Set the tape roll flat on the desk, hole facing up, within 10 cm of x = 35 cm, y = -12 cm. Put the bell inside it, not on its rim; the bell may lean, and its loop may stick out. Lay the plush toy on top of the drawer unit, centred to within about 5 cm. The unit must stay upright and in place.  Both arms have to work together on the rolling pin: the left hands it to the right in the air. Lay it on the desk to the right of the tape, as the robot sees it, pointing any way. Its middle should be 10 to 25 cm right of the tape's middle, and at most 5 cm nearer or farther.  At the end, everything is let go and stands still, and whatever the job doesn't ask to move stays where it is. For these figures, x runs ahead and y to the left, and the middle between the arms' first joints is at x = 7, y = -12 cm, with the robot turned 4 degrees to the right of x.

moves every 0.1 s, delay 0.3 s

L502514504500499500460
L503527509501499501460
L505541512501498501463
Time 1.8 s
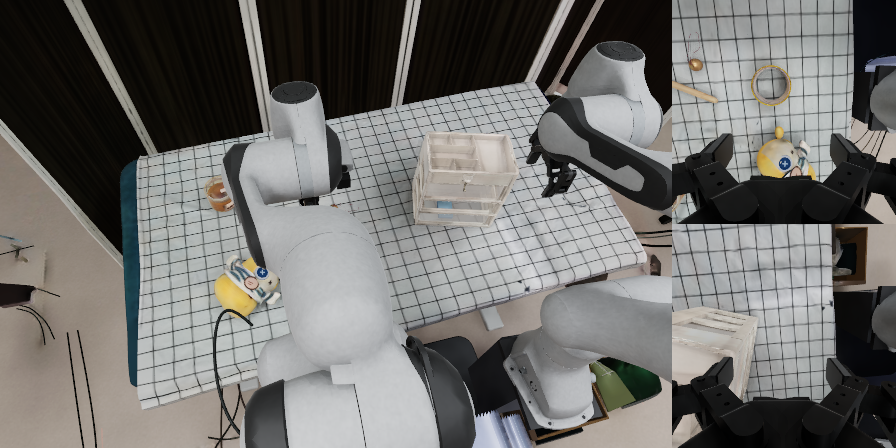C559 R612701401499600498515498401085e630615286 L488705378503600494518494402085e507614266

L508552513500498501478
L510558513499497501493
L511558514499497500500
L512557514499497500500
L513556514499497500500
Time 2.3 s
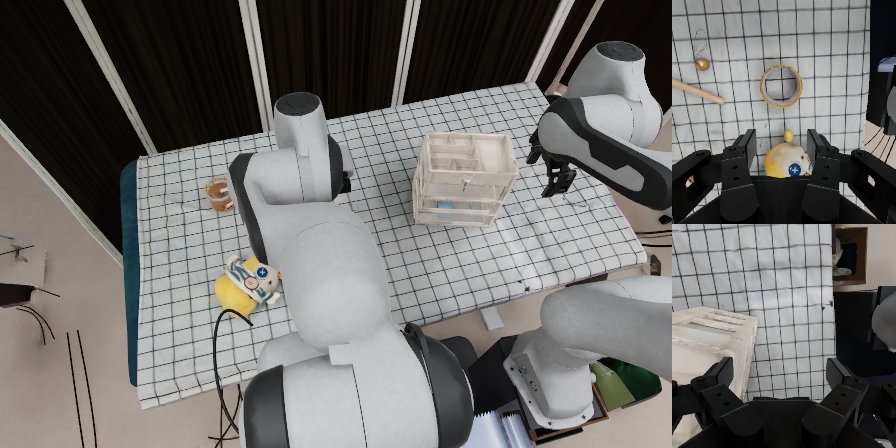C559 R612701401499600498515498401085e630615286 L488713381502600498519498402045e506613270

L513555514500496500500
L514555514500496500500
L512541509499497499500
L511539507499497499500
L510535507499497499500
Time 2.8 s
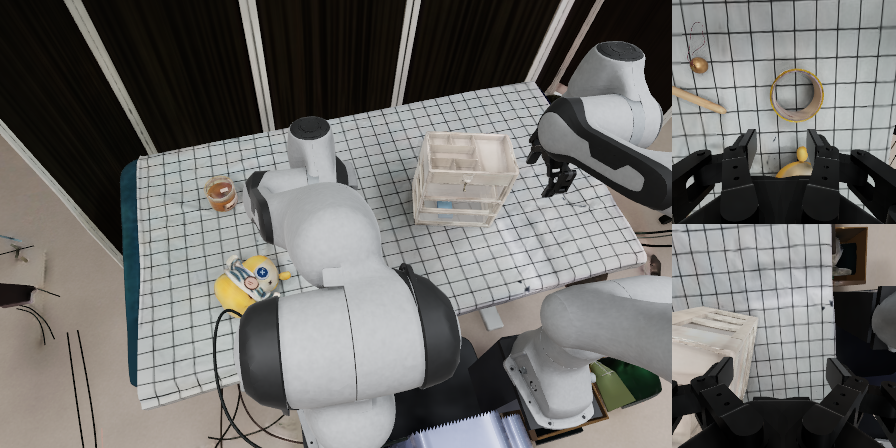C559 R612701401499600498515498401085e630615286 L490731387500600500520500402045e504608285

L509533507500496499500
L508527504500497499500
L508525502
L507523500
L507521500
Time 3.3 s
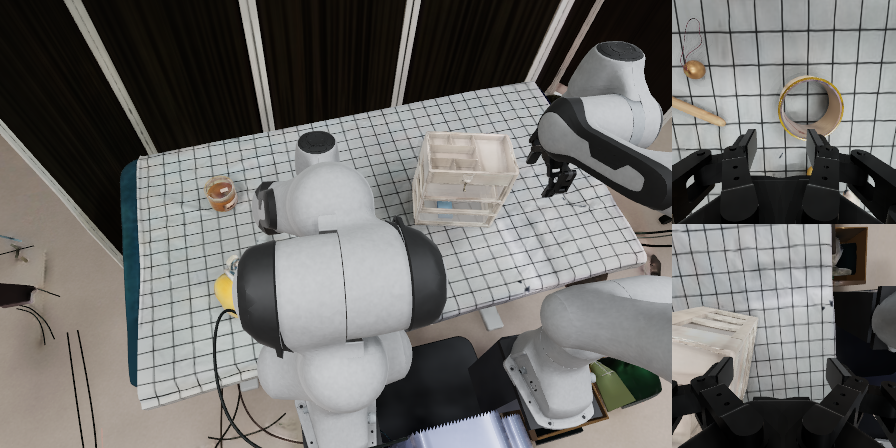C559 R612701401499600498515498401085e630615286 L491744391499600501522501402045e502607299

L506520499
L506519498
L506519498
L506518498
L506518498
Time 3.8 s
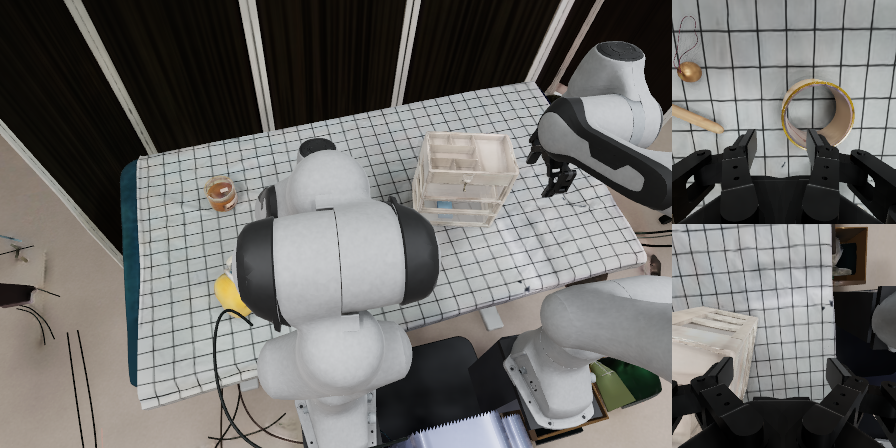C559 R612701401499600498515498401085e630615286 L492748392499600501522501402045e501607305

L506515498
L506512498
L505510498
L505508498
L504507498
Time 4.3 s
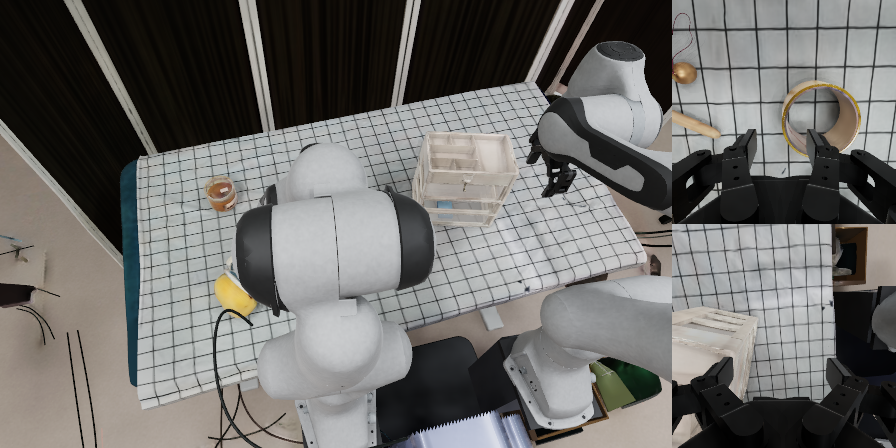C559 R612701401499600498515498401085e630615286 L492752392500600501522501403045e501608310

L503505498
L502503499
hold
hold
hold
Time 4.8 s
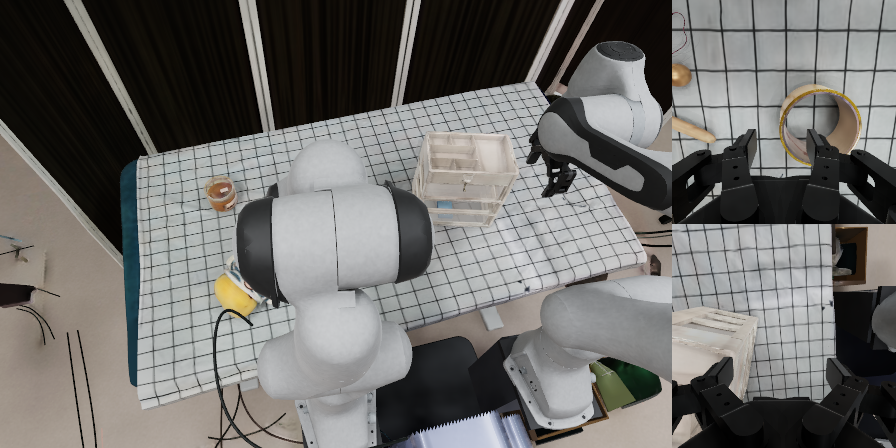C559 R612701401499600498515498401085e630615286 L493754392500600500524500403045e501608312

hold
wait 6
L500509500
L500520500
L500531500
L500539499
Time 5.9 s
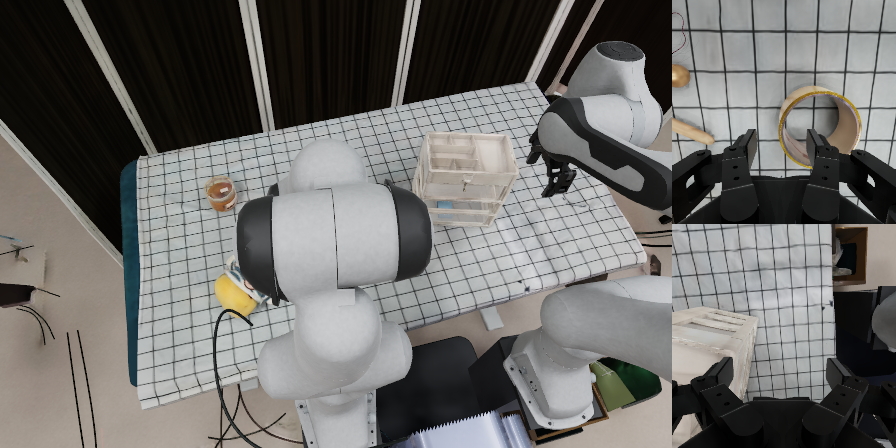C559 R612701401499600498515498401085e630615286 L493754392500600500524500403045e500608314

L500533499
L499523500
L498513501
L498505504
L497501505
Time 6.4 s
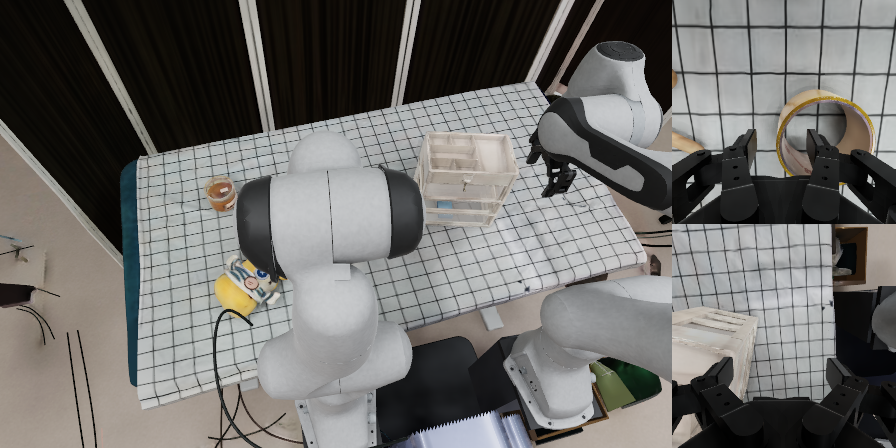C559 R612701401499600498515498401085e630615286 L494763391501600501524501403045e499610320

L497501505
L497501505499500501460
L497502503499500501460
L497502501498500500460
L497503499498500500473
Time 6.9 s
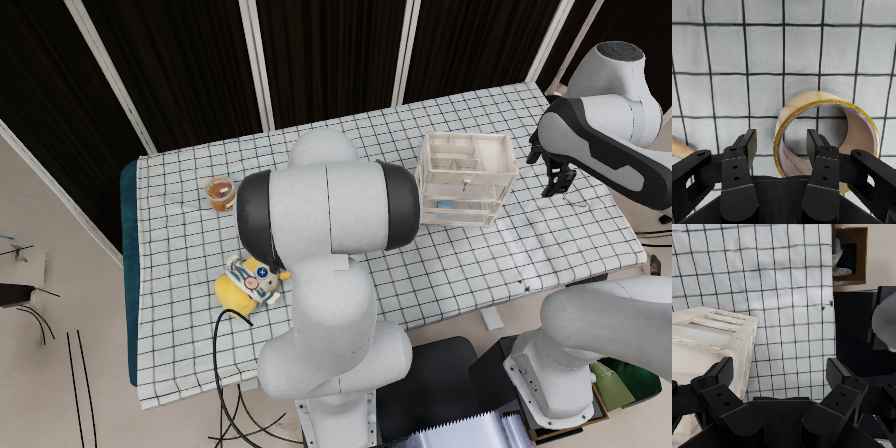C559 R612701401499600498515498401085e630615286 L494764391500600501524501403043e499611323

L498502499498500500488
L498502498499500500493
L499502498499500500493
L499502498499500500493
L499502498
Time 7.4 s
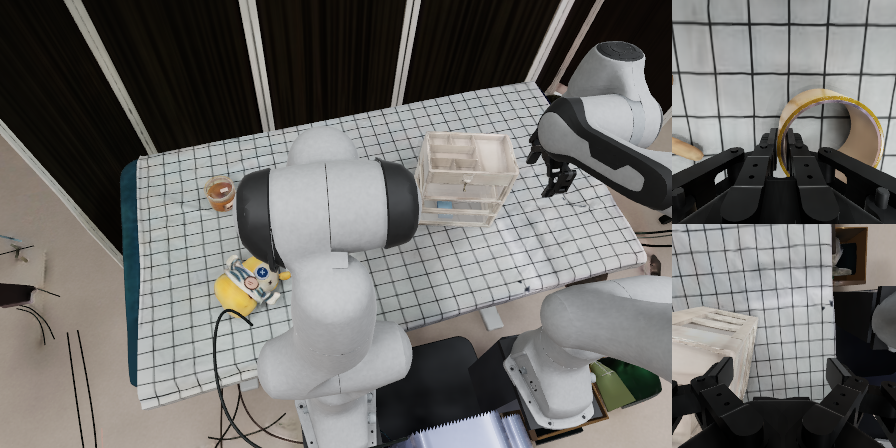C559 R612701401499600498515498401085e630615286 L494764392500600500524500403007e499611324

L499502498
L499502498
L499502498
L499502498
L499502498
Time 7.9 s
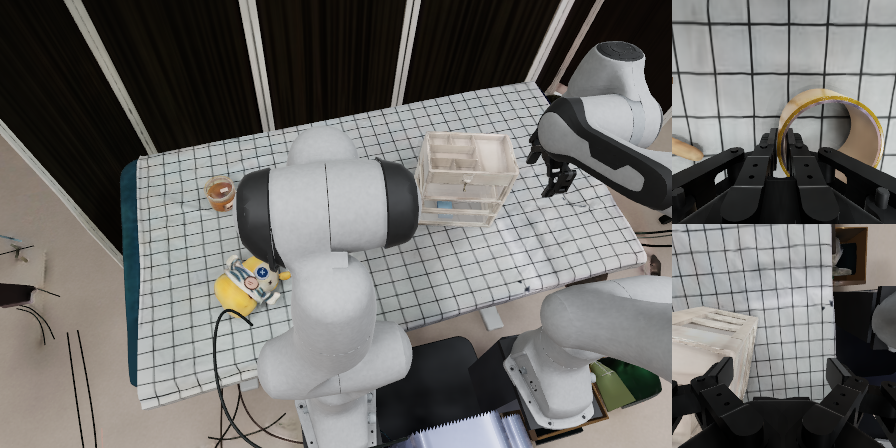C559 R612701401499600498515498401085e630615286 L494764392500600500524500403007e499611324

L499502498
L499502498
L499491498
L500480498
L503466497
L508451499
L515440501504501500493
L521434501505501500493
L522447500505501499493
L520462498505500499493
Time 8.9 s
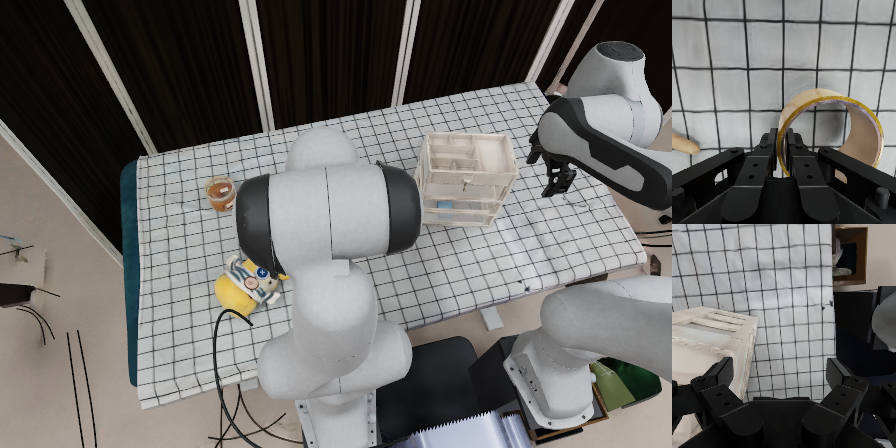C559 R612701401499600498515498401085e630615286 L493760391500600495525496403007e499610320

L517477497504499498493
L514488496503499498493
L514492495503499498493
L514492495503499498493
L512492496503500499493
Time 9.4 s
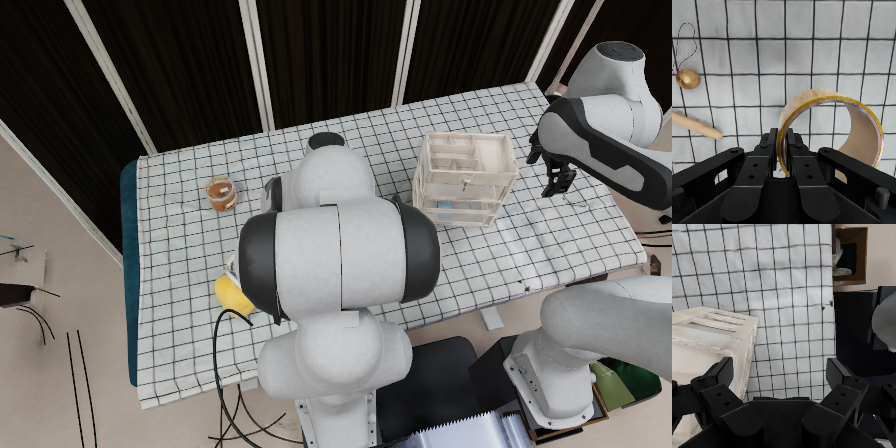C559 R612701401499600498515498401085e630615286 L495747393498600497523498403007e502607306

L508491497
L503492499
L500495500
L499498500
hold
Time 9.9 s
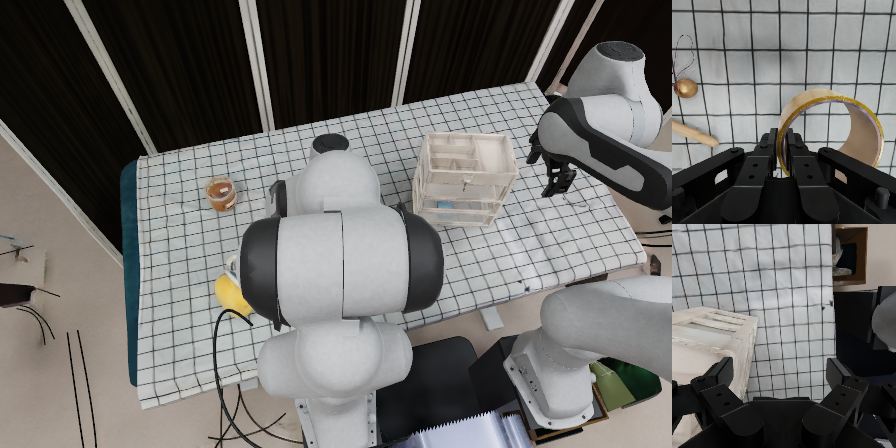C559 R612701401499600498515498401085e630615286 L498746391500600499524499403007e503607304

L499503501
L499503502
L499503502
L499503502
L499503502
L499503502
L499503502
L499503502
L499502502
L499501502
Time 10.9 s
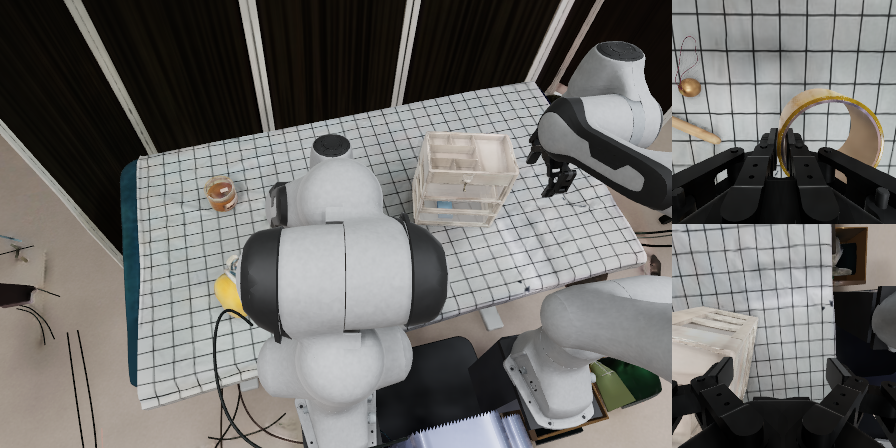C559 R612701401499600498515498401085e630615286 L498745391500600500524500403007e503607301

L499499503
L499498503
L499498503
L499498502
hold
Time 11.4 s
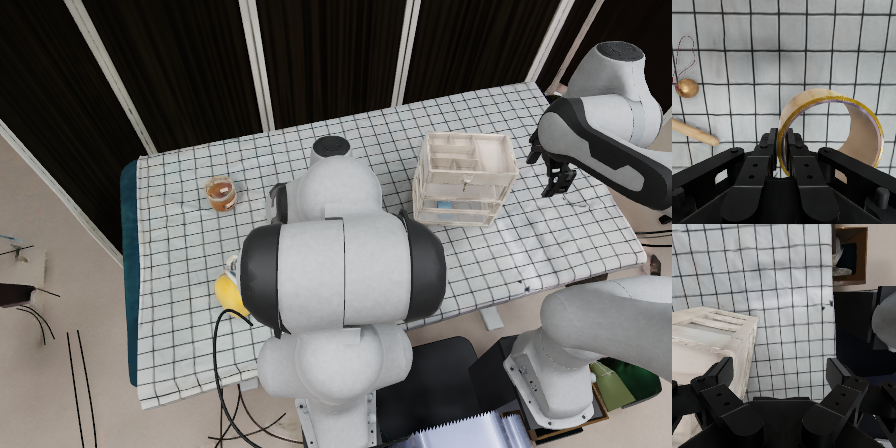C559 R612701401499600498515498401085e630615286 L498746391500600500524500403007e503607302

hold
hold
hold
hold
L513502498
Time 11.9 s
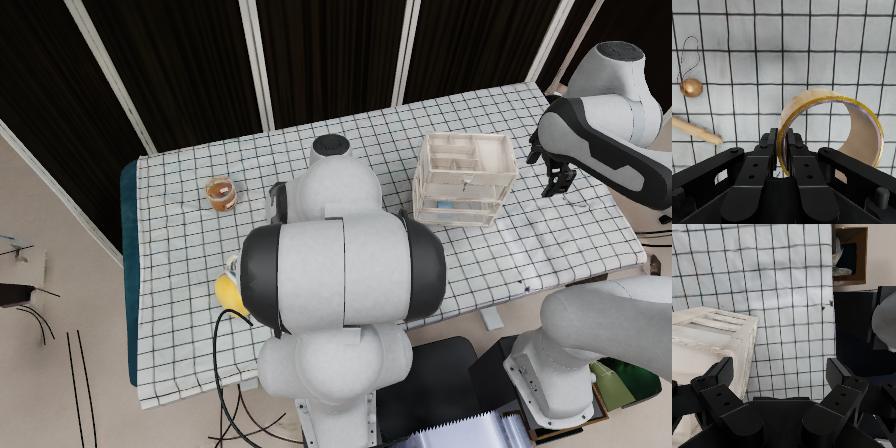C559 R612701401499600498515498401085e630615286 L498745392500600500524500403007e503607302

L526504498
L539506497
L548507496
L552507496
L552507497
L550507498
L549508499
L549508499
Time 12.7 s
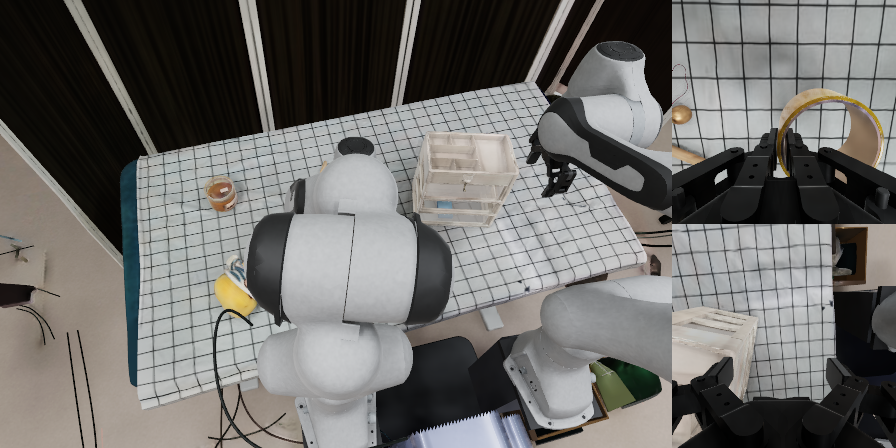C559 R612701401499600498515498401085e630615286 L511747390499600499524499403007e505607303

L549508499
L550508499
L550508499
L550510498
L549511498
